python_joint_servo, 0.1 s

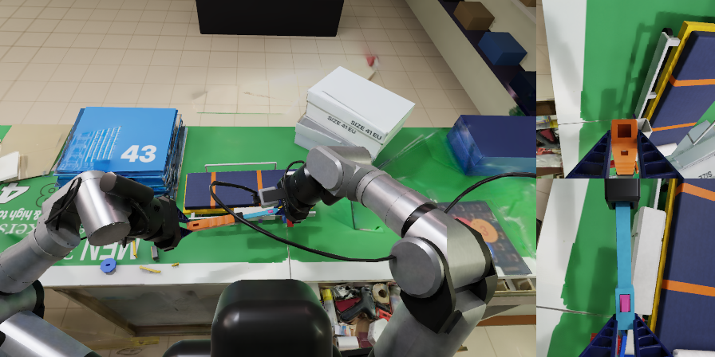R joints 19 -169 -31 -91 2 -55 0, 423 -70 186, 11 43 -90, 95 22 22, 15. L joints -79 85 -29 -116 109 89 -71, 365 160 208, 30 -31 -90, 94 23 24, 23. Camera -5 -1 922, 59 -6 -81, -4 -100 4
right.servo_j([0.327, -2.947, -0.534, -1.580, 0.031, -0.952, -0.004])
right.gripper.move(0.015)
left.servo_j([-1.383, 1.475, -0.507, -2.017, 1.904, 1.545, -1.242])
left.gripper.move(0.023)

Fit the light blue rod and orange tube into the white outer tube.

right.servo_j([0.320, -2.968, -0.545, -1.583, 0.020, -0.943, 0.013])
right.gripper.move(0.000)
left.gripper.move(0.000)
